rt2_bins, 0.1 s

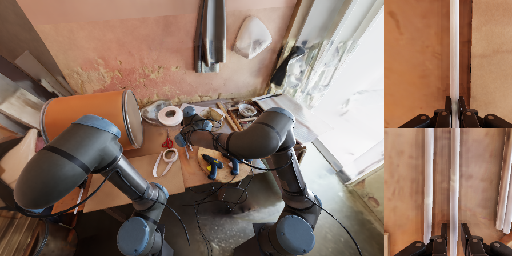R 576 95 28, 0 0 -100, 26 -96 0, 21. L 270 725 38, 1 0 -100, 19 -98 0, 10. Camera -104 74 911, 69 0 -72, -1 -100 -1

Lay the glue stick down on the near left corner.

0 128 128 127 128 128 128 196 129 128 124 128 128 128 255
